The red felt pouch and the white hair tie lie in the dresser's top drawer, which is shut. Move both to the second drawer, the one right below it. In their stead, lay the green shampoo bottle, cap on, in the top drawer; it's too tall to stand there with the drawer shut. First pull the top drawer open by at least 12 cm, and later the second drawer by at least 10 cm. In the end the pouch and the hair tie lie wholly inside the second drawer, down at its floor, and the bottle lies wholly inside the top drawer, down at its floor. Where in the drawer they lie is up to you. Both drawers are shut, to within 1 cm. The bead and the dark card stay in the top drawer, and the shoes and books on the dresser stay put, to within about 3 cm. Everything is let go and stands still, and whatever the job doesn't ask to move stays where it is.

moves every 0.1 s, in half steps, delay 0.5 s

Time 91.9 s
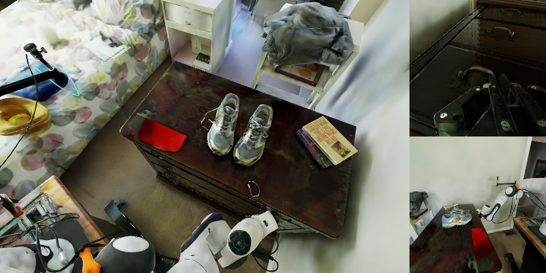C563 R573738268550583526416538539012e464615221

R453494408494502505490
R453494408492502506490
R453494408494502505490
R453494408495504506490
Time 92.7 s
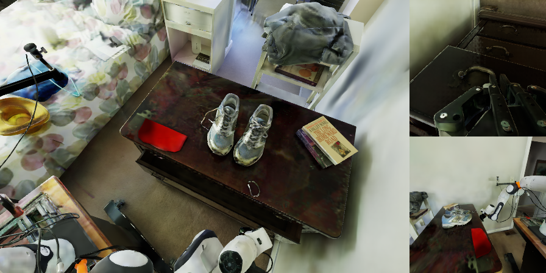C563 R565738251550583525417539539012e464608214

R455496409494502505490
R456496411494502505490
R454496412495502504490
R455496414496502505490
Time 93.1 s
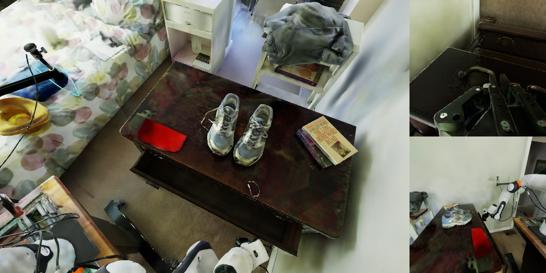C563 R560738240550584522417539539012e464604210

R458496417
R461496424
R465496434
R474496452
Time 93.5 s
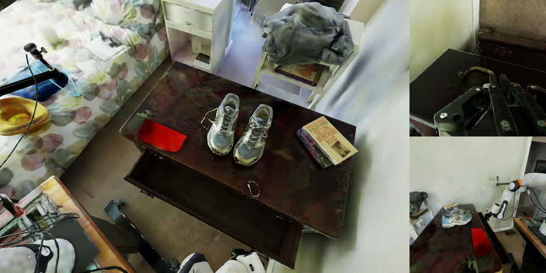C563 R555738230549585520417539540012e463601206

R480496463
R483496470
R485496474
R484496472
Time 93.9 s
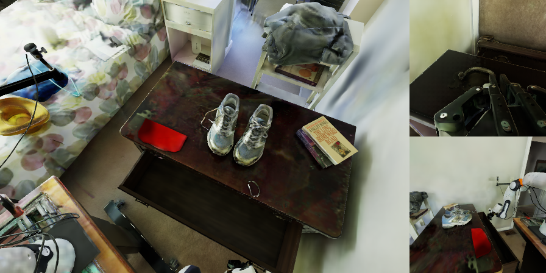C563 R550738220548585519417538540012e461599201

R483496470
R482496469
R482496469
R485496474498498501524
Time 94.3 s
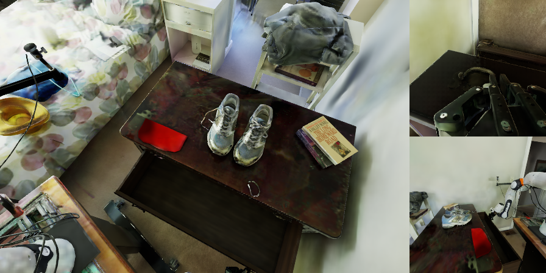C563 R549738216548586519417538540012e460598197

R487496480498498501524
R489496486498498501523
R493494498500496500515
R497494510500494500506
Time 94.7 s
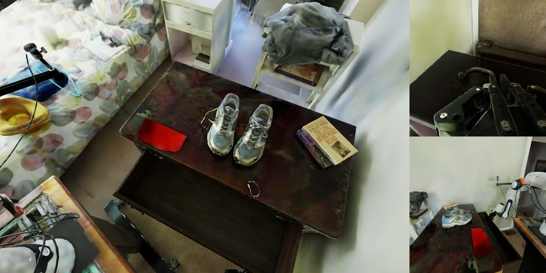C563 R547738214548586519417538541012e460598196

R499494516500494500500
R501494514
R501496512
R499498506
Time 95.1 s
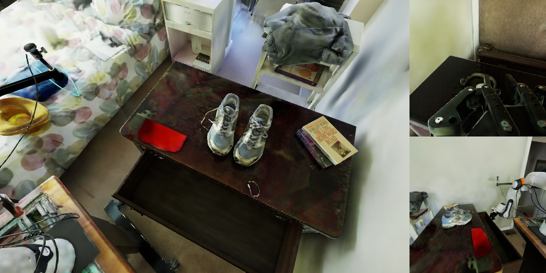C563 R546738209548586518417538542036e459598194

hold
hold
R500502497
hold
